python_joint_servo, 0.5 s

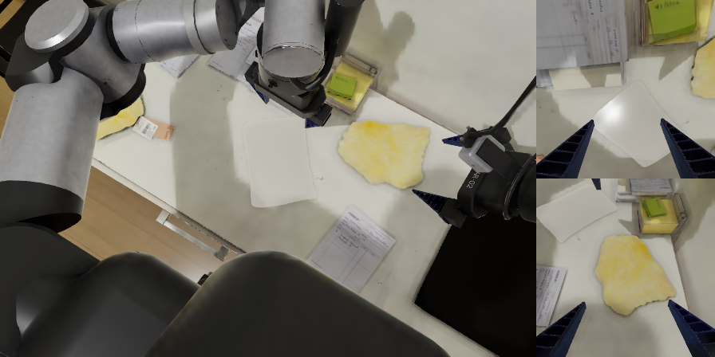R joints -48 -51 15 -92 -91 87 -145, 429 -130 82, 8 68 -73, 100 -4 8, 103. L joints -74 49 -44 -99 78 106 31, 393 136 73, 8 -1 -100, -5 -100 1, 85. Camera 139 25 699, 20 12 -97, 51 -86 0
right.servo_j([-0.839, -0.884, 0.262, -1.611, -1.592, 1.527, -2.534])
right.gripper.move(0.103)
left.servo_j([-1.284, 0.861, -0.761, -1.730, 1.363, 1.842, 0.537])
left.gripper.move(0.085)

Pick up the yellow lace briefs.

right.servo_j([-0.929, -0.836, 0.329, -1.523, -1.580, 1.583, -2.588])
left.servo_j([-1.384, 0.856, -0.904, -1.640, 1.457, 1.774, 0.526])
left.gripper.move(0.080)
